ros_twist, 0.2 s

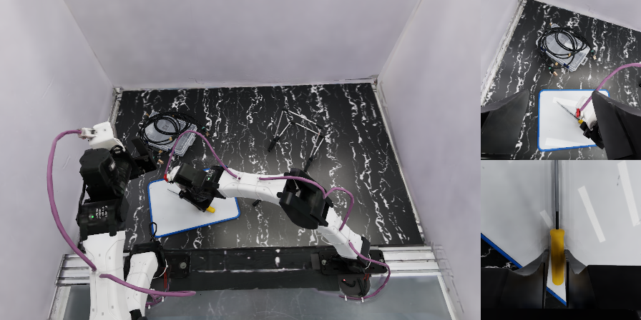R 199 176 27, 19 40 -90, 88 -47 -2, 19. L 237 327 289, 92 11 -37, 18 -97 18, 88. Camera -176 30 968, 50 1 -87, -2 -100 -2

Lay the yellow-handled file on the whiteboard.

right_twist: {linear: {x: -0.002, y: 0.004, z: -0.020}, angular: {x: 0.00, y: 0.00, z: 0.00}}
right_gripper: {position: 0.000}
left_twist: {linear: {x: 0.000, y: 0.000, z: 0.000}, angular: {x: 0.00, y: 0.00, z: 0.00}}
left_gripper: {position: 0.088}
